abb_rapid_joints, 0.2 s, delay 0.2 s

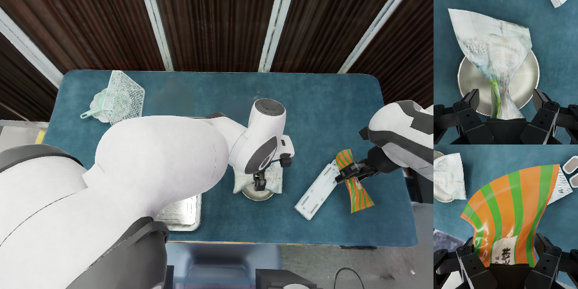R joints -15 3 -11 -140 11 122 -92, 370 -396 143, -22 28 -93, 20 -93 -33, 71. L joints -24 29 -17 -119 -5 136 3, 386 -131 54, -27 -4 -96, -96 -10 27, 72. Camera 198 -11 831, 36 2 -93, 3 -100 0
T_ROB_R: MoveAbsJ [-14.7,2.6,-11.3,-139.6,11.4,122.5,-92.4], vmax, fine, tool0;
T_ROB_R: g_MoveTo 70.8;
T_ROB_L: MoveAbsJ [-24.1,29.0,-16.9,-118.7,-4.7,135.7,2.8], vmax, fine, tool0;
T_ROB_L: g_MoveTo 72.0;

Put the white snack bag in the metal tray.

T_ROB_R: g_MoveTo 70.6;
T_ROB_L: MoveAbsJ [-24.7,31.6,-16.5,-117.5,-4.3,136.9,2.6], vmax, fine, tool0;
